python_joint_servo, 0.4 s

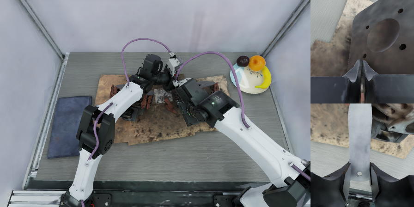R joints 37 96 91 -62 14 9, 307 -116 179, 44 3 -90, 40 -90 16, 32. L joints -28 137 112 -6 41 9, 493 -83 119, 25 -89 -38, -92 -34 20, 0. Camera 38 21 842, 44 1 -90, 1 -100 -1
right.servo_j([0.654, 1.679, 1.583, -1.083, 0.249, 0.154])
right.gripper.move(0.032)
left.servo_j([-0.495, 2.386, 1.956, -0.103, 0.720, 0.160])
left.gripper.move(0.000)

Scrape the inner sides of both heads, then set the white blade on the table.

right.servo_j([0.654, 1.671, 1.582, -1.081, 0.251, 0.156])
right.gripper.move(0.000)
left.servo_j([-0.500, 2.402, 1.958, -0.139, 0.734, 0.163])
